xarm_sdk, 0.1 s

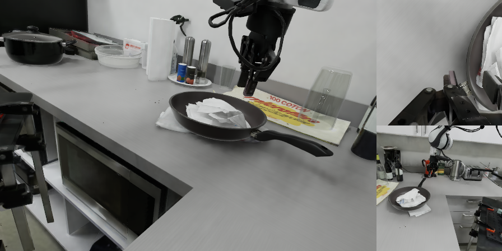R 642 -124 193, 5 17 -98, 23 96 18, 37. Camera 314 -510 312, 42 80 -43, 91 -40 14
arm.set_servo_cartesian([642.3, -123.8, 192.8, 169.6, 0.2, 166.4])
arm.set_gripper_position(359)

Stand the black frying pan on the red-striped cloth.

arm.set_servo_cartesian([642.8, -122.1, 193.6, 169.6, -0.2, 167.3])
arm.set_gripper_position(353)
